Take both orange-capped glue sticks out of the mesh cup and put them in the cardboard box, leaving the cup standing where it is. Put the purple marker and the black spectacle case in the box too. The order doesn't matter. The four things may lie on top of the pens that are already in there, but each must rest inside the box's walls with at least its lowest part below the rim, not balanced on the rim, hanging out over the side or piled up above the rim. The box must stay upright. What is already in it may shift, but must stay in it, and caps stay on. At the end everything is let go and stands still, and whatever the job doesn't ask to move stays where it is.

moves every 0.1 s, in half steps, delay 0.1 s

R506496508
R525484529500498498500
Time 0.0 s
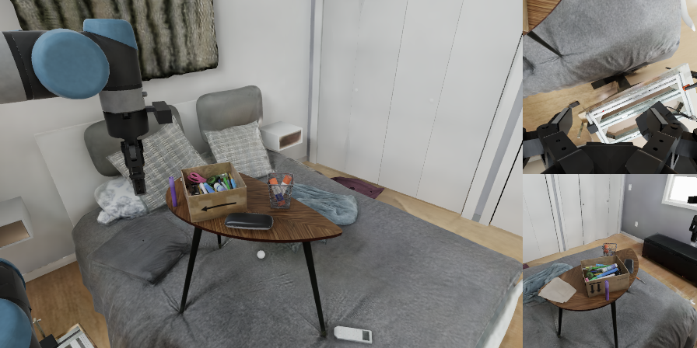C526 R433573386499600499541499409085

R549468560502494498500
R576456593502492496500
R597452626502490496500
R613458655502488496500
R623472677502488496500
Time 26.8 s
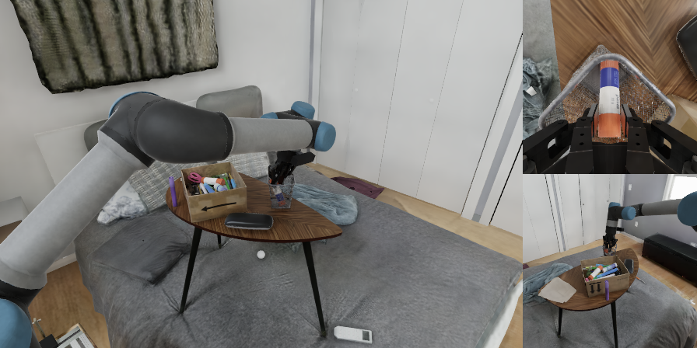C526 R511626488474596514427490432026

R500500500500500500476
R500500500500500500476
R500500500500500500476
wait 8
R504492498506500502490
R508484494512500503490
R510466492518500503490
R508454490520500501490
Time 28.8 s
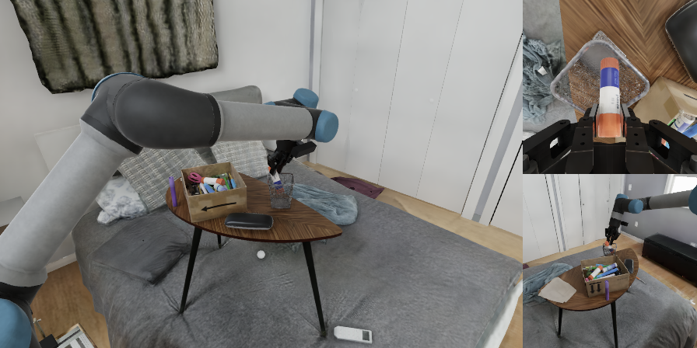C526 R509610486472592527427498431024

R456408492496500496490
R462432496483500485490
R470450499473502479490
R476466501465504472490
R476470499465504474490
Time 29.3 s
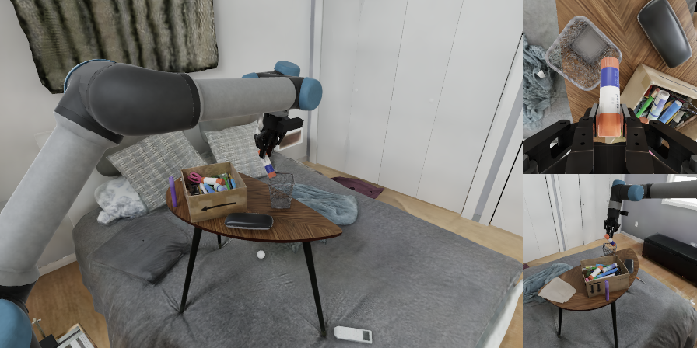C526 R501595486481597516427496432024

R484482499477502483490
R492492500490500494490
hold
hold
R502496498
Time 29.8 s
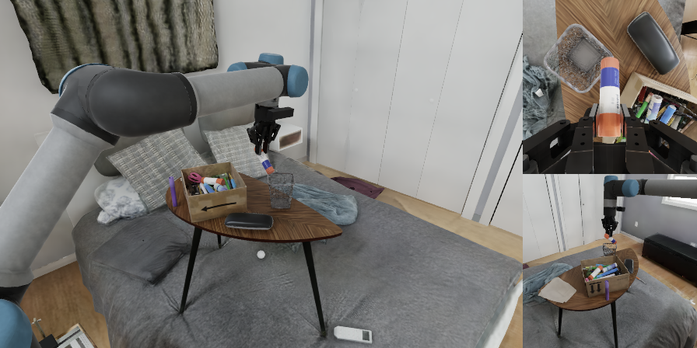C526 R498593486489599504425495434024

R502496498
R502496498
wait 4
R484508503492502498490
R446530510476504491490
R397554518457506480490
R361568522443506468490
R353564524444504458490
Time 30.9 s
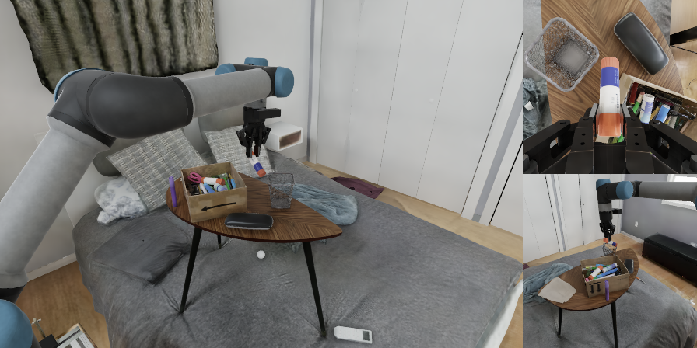C526 R487598487497599487423490437024

R369550522452500456490
R409532516469498467490
R456516510487498483490
R488510503
R498508502
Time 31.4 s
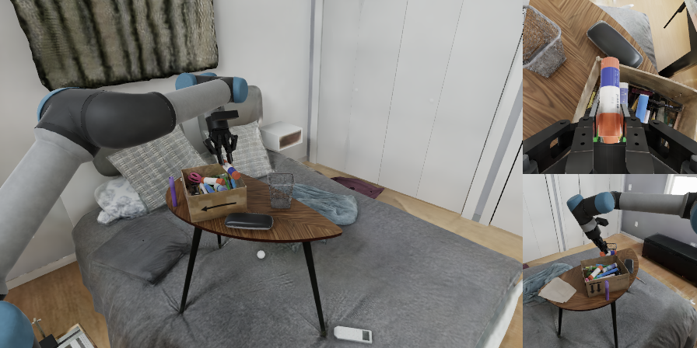C526 R466605491520590462420492440024

R498506502
R498504502
R498504502
R498504502
R498504500
R498504500
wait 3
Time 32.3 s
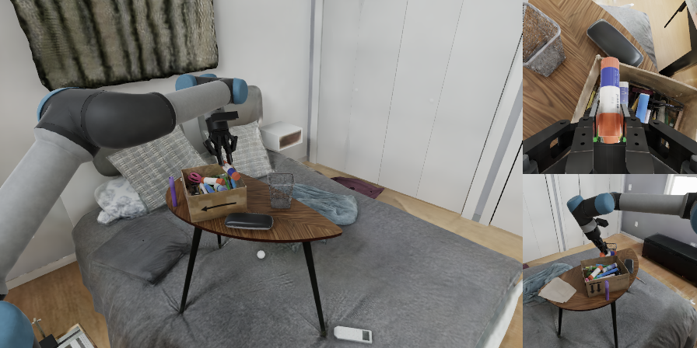C526 R465606491520590462420492440024

R500524502
R498570500
R496592498
R496564496
R498522498
hold
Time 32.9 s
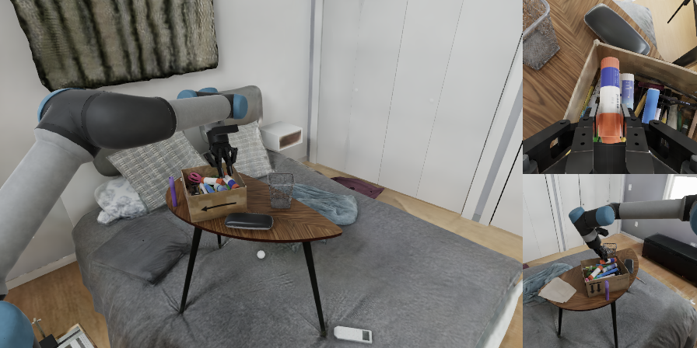C526 R465617491521590462420493440024

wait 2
R500504498
R500506498
R500506500
R500506500
R500506500
R502506500
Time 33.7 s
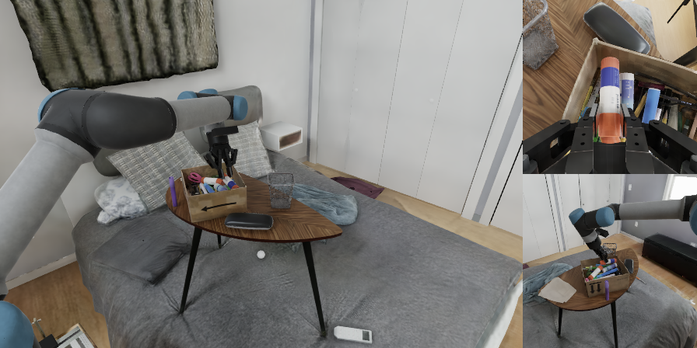C526 R465619490520590462421492440024

hold
R502504500
hold
R502506500
R500500500
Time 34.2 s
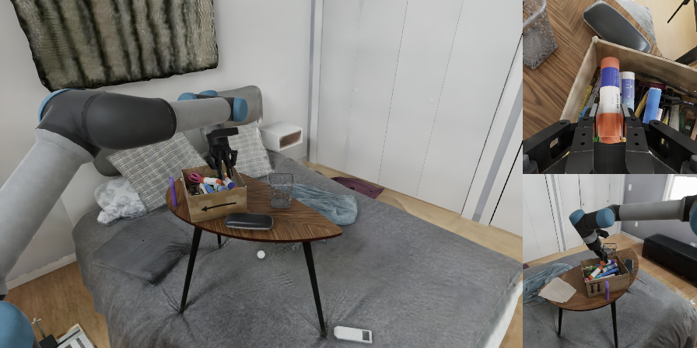C526 R465620490520590462421492440024

hold
R500498500
R500496498
R500494498
R500494498
R500494500
R502494500
R502494500500500500514
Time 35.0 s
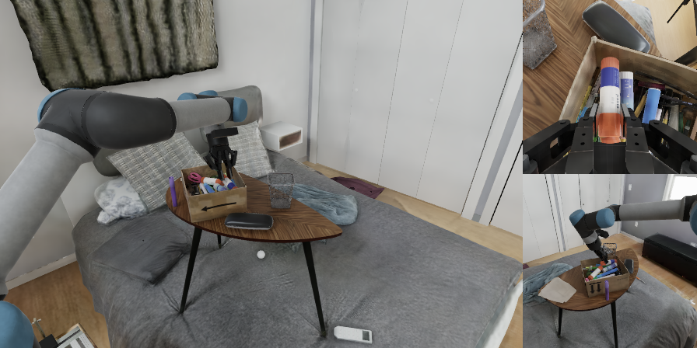C526 R465620490520590461421492440024

R502496500500500500512
R500496500500500500512
R500498500500500500506
hold
hold
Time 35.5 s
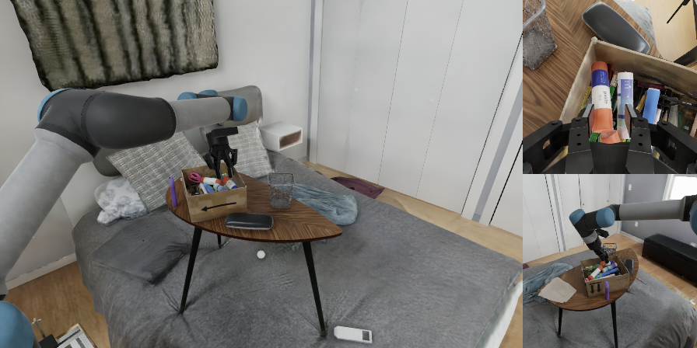C526 R465619490520590461421492440036

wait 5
R502464500
R502430498
R506420492506492504500
R509436486510482510500
R513456479513474517500
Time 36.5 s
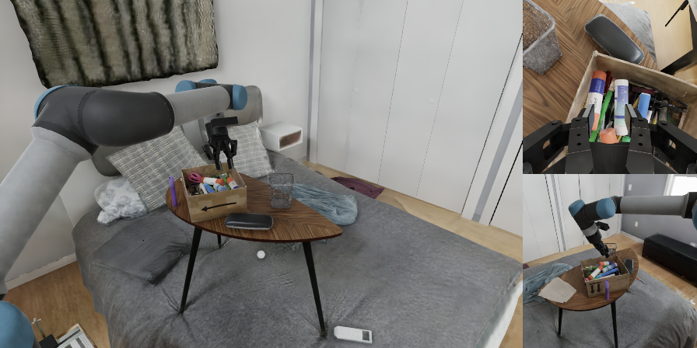C526 R465609489520591463422492438036

R515462477515470519500
R517470473515468521500
R517470475515468521500
R517472473515468521540
R517472473515468521540
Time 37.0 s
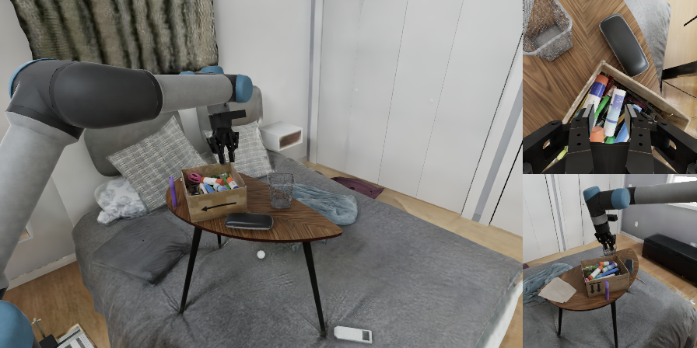C526 R468601484513597478441489420036

R511482480509480512540
R506492492504492506529
R500502500500500500516
hold
R500504500
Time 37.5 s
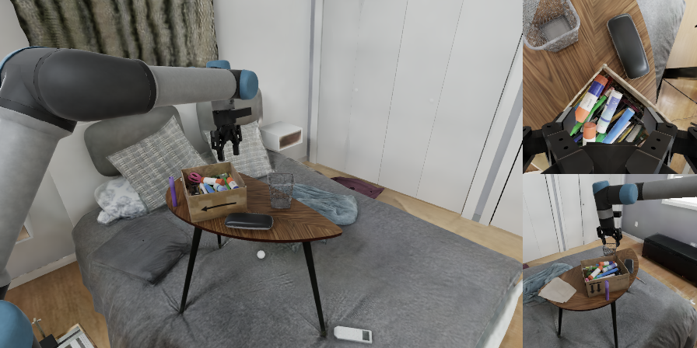C526 R470597481508598484451490414078

R500504498
hold
hold
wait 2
R506506494502498502500
R521522479504492506500
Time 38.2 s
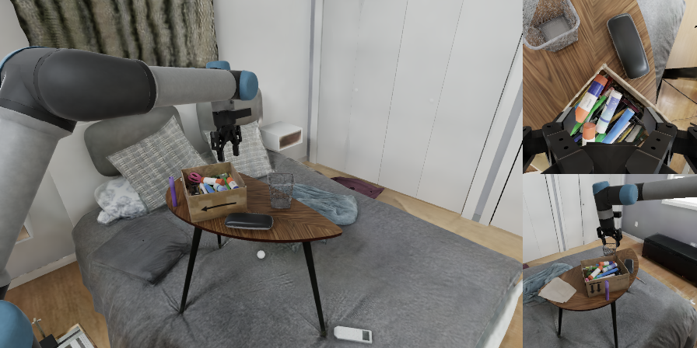C526 R470598481508598484451490413078

R538544458505482514500
R553562436509474520500
R558572418513468525500
R556574408517466525500
R548570406519466521500
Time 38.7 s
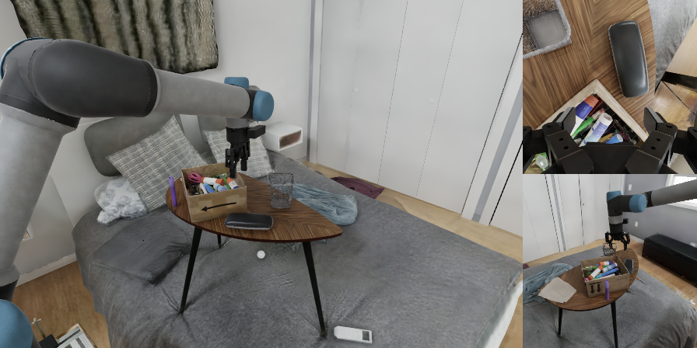C526 R479610469497600491468490406078

R538562414519470517500
R527548429517476513500
R514530455512484509500
R507512480506492504500
R500502494
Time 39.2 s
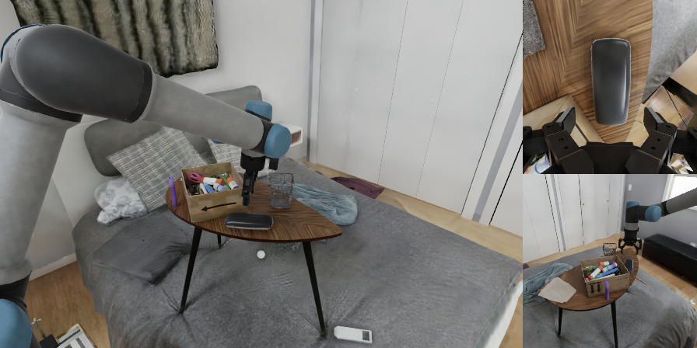C526 R486622453486599501487499401078

hold
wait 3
R502544502
R504626502
R500662500
R498612496
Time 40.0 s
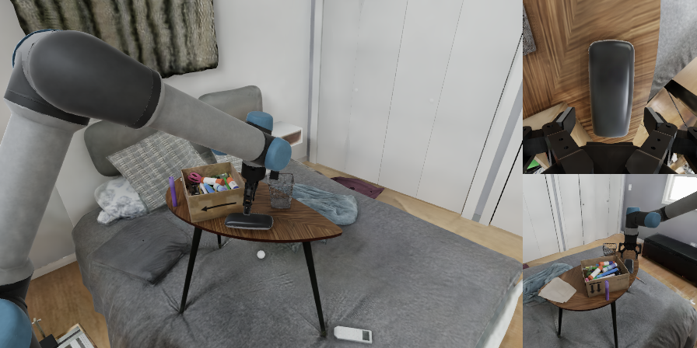C526 R487634453486599502488500401078

R498538498
R498504498
R498504500
R498504500
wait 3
R498502500500500500460
R500502500500500500460
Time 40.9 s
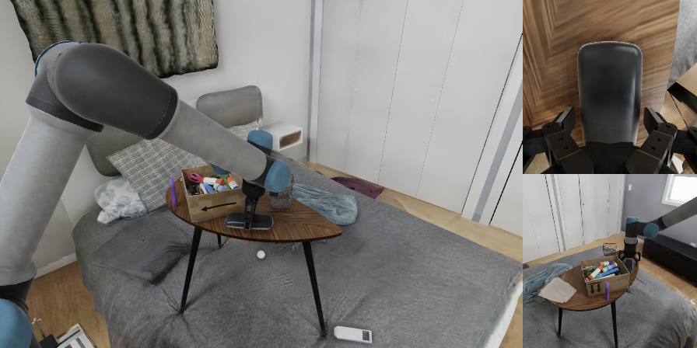C526 R487643453486599502488500401077

R500500500500500500460
R500500500500500500460
R498500500500500500460
R500500500500500500460
hold
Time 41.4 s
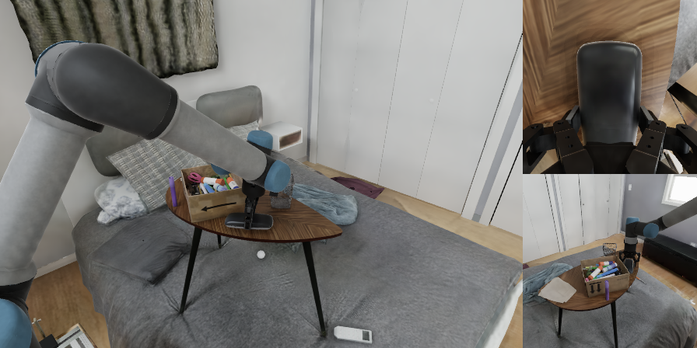C526 R487643453486599502488500401063

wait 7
R500452500
R500404500
R500362502
R498360504
R483384517500516498490
R469410531500532498490
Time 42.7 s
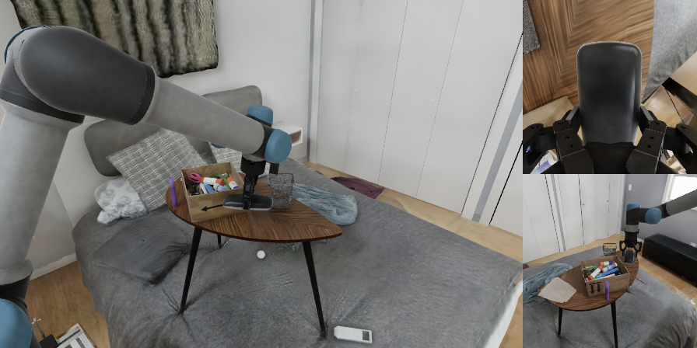C526 R486622453486599501487499401063

R475452527500528498490
R489474514502512498490
R502492502
R502492502
R502494500
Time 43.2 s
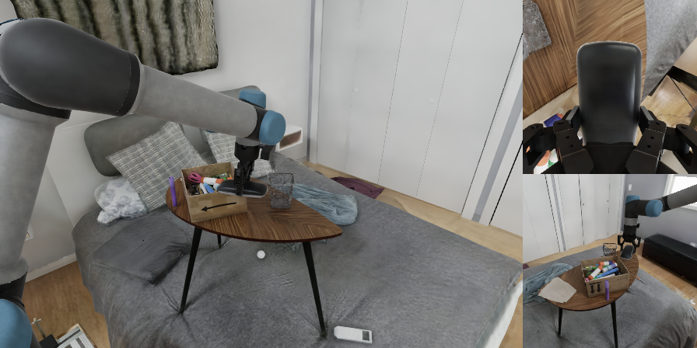C526 R482614456487599503474499403063

R502494500
R502494500
R502496500
hold
hold
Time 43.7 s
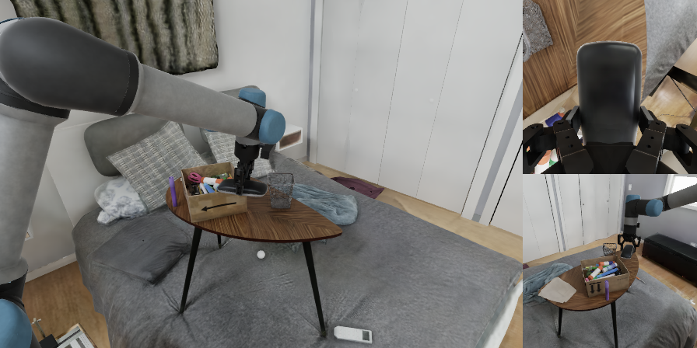C526 R482613456487599503474500403063

hold
R498500504
R492500510500506500490
R483500521498514500490
R473500533498524498490
R464500543498530498490
R454502550498536498490
R448502556498540498490
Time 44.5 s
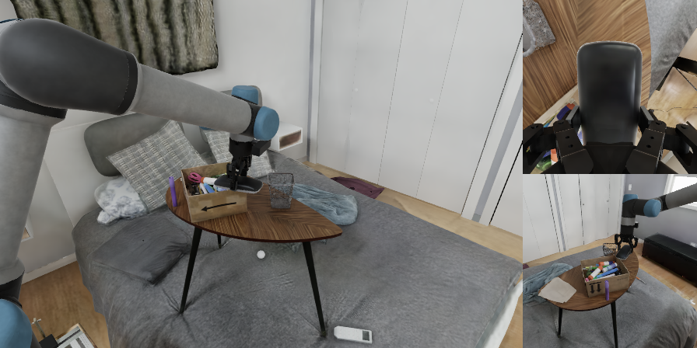C526 R477612462489599505460500408063

R439502561498542498490
R435502563500544498490
R429502565500546500490
R427502563500548500490
R425502561500548500490
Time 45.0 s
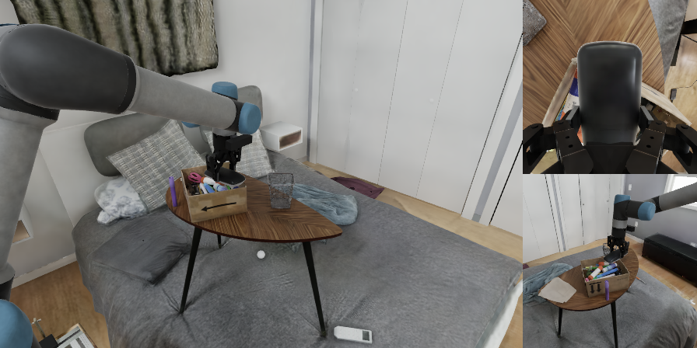C526 R464611476492599508432500427063

R427504557502546500490
R430504553502542502490
R434502547502538502490
R440502541502534502490
R449504534502528502490
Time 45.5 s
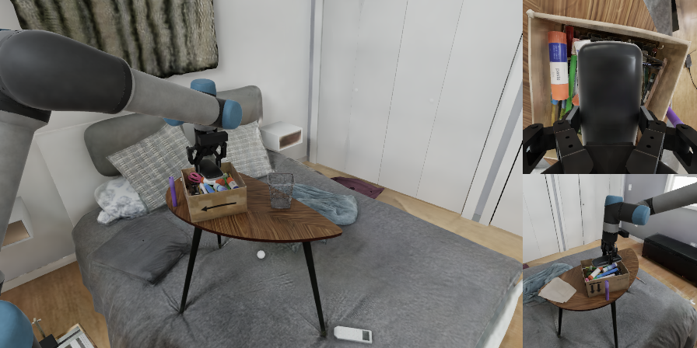C526 R449610487495599511411501454063

R461506524502522502490
R475506515500512502490
R488506507500506500490
R494506504
R496508502
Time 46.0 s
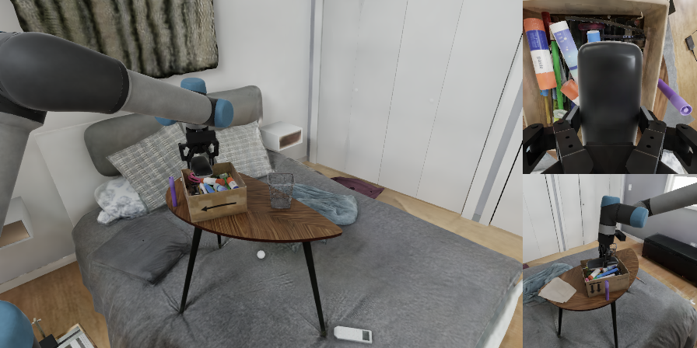C526 R442610491496599513406500465063

R496508500
R498508500
R498508500
R498506500
hold
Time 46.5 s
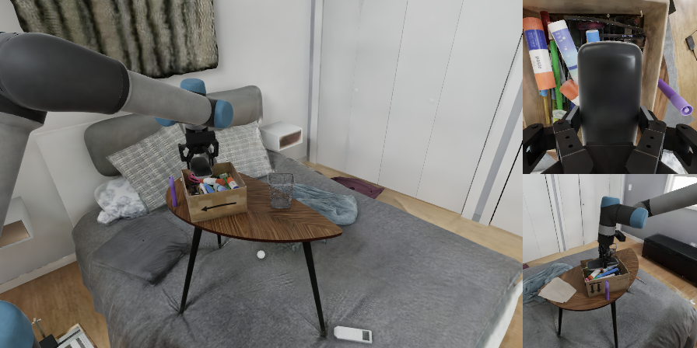C526 R442610492496599513406500466063

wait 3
R500526498
R502570496
R502588492
R502560494
R502518496
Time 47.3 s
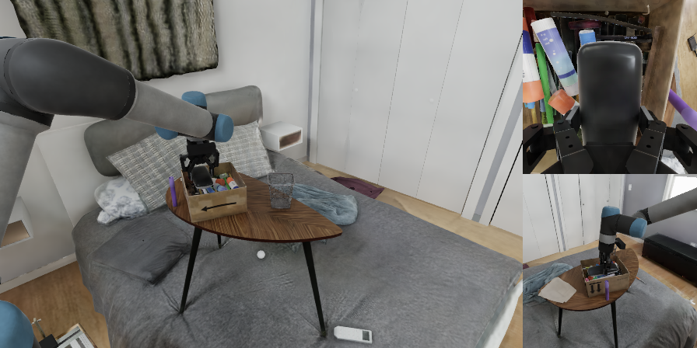C526 R442621491496599513406500466063

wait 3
R502502500
R502504500500502500490
R500506500
R500506500
R500506500
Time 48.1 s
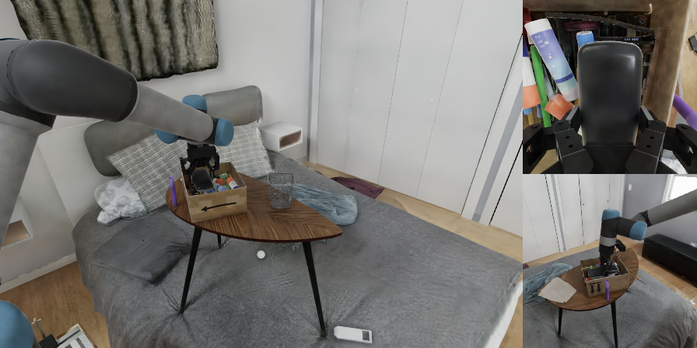C526 R442623491496599513406500466063

R500506500
R500506498
R500506498
R500508500
R502508500
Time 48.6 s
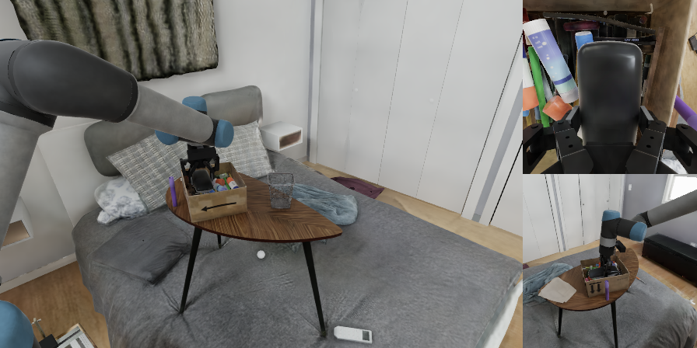C526 R442624491496599513406500466063

R500508500
R500506500
R500506500
R500506500
R500500500
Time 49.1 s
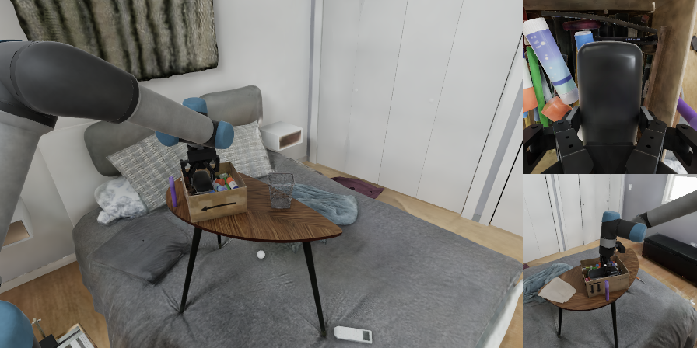C526 R442625491496599513406500466063

hold
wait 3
R500500500500500500514
R500500500500500500509
R500500500500500500509
R500500500500500500505
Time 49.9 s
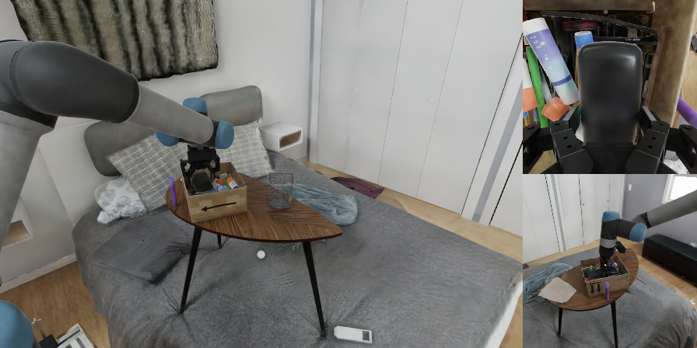C526 R442625491496599513406500466070

hold
hold
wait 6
R498460500
R496422500
R488412499494490492500
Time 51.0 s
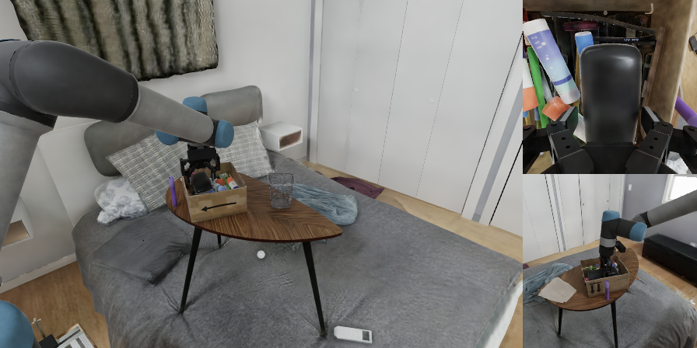C526 R442622491496599513406500466072

R482436497489478484500
R474456497483468477500
R472460495483466475500
R470462497483466475478
R470466495483464475478
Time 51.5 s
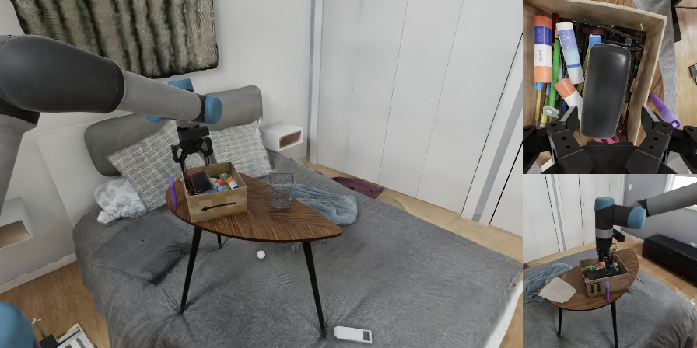C526 R438610490508600503414508449071

R480476499489476484479
R490488500494490492494
hold
hold
hold
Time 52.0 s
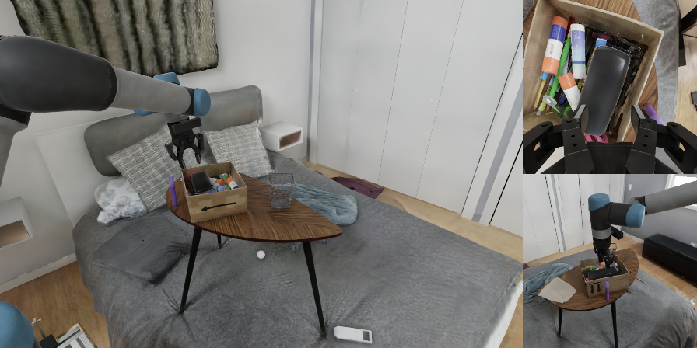C526 R435606489517599498422512439050

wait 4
R494504498498494498500
R478512493491480488500
R456520488481462475500
R435524485472446461500
R423522483466434454500
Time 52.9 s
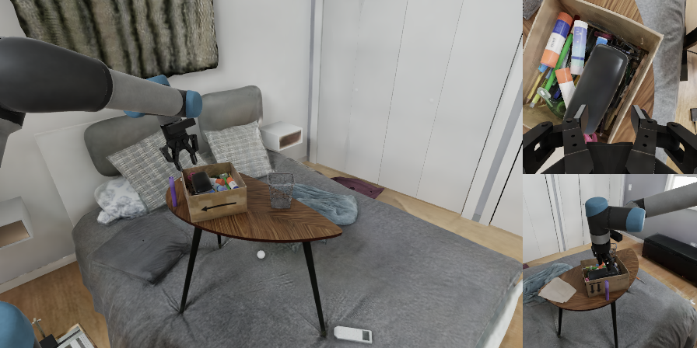C526 R430608488527596494433514427050

R415514482460428450500
R415504486460430450500
R418496490464438452500
R430494493472450461500
R452496494481468475500
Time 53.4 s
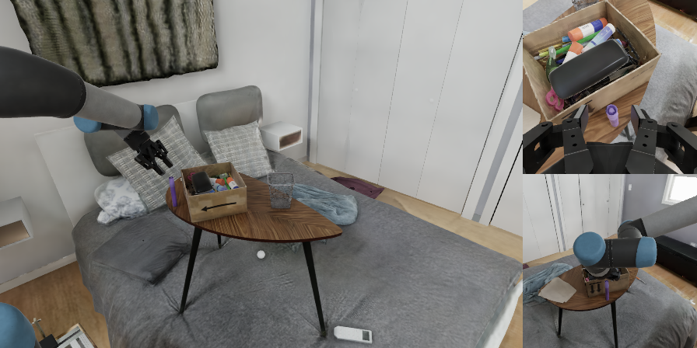C526 R412609485564577493483505402050

R478500497491484488500
R496504498
R500504498
R500504496
R500504496
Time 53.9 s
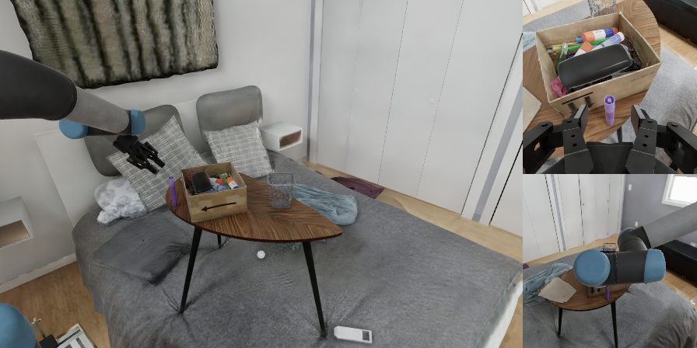C526 R408608485571570496494500400050

R500504498
hold
hold
R512528501
R534586503
R556640500
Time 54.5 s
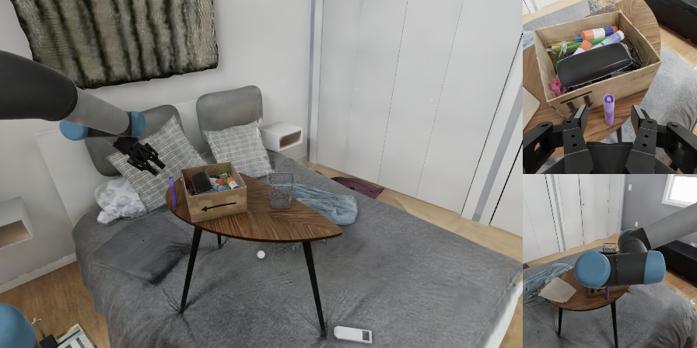C526 R409611485571570496494500400050

R554632496
R532572493
R510520496
hold
hold
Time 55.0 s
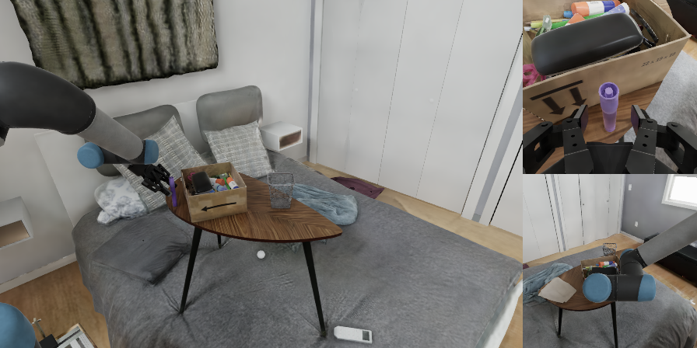C526 R416630485571570496494500400050

hold
R502502500500502500460
R502502500500502500460
R502500500500500500460
R500500500500500500467
R500498500500500500482
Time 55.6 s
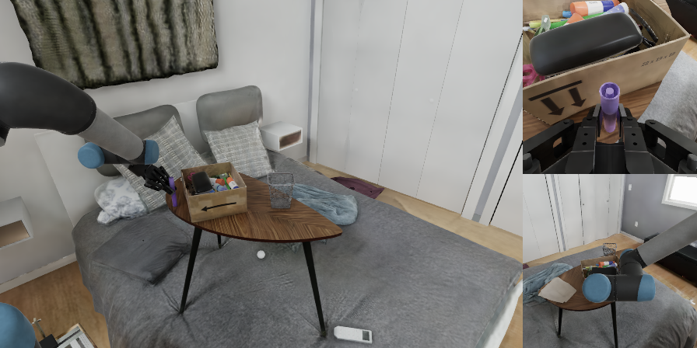C526 R416630485571570496494500400017

R500498500500500500484
R500500500500500500484
R500498500500500500484
hold
hold
